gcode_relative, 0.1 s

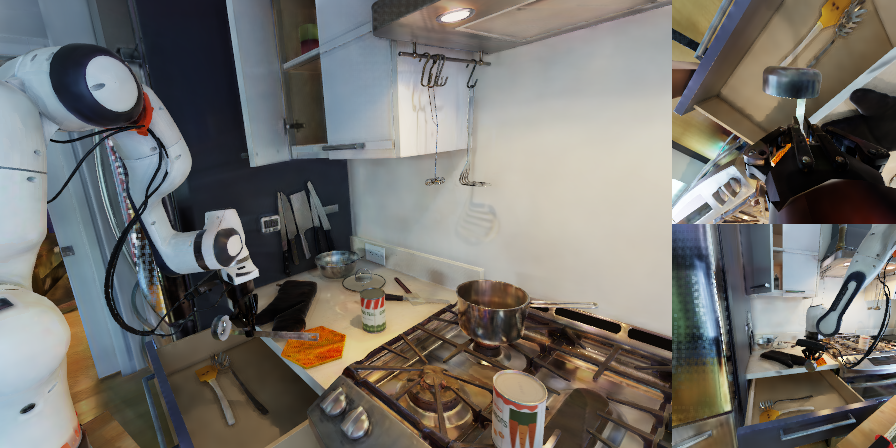R 455 145 70, 4 -6 -100, 87 48 0, 13. Camera -8 -572 552, 75 62 -24, 62 -78 -8

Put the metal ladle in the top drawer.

G91 G1 X-2.9 Y10.9 Z-1.4 A0.0 B0.0 C-1.5 S0.4
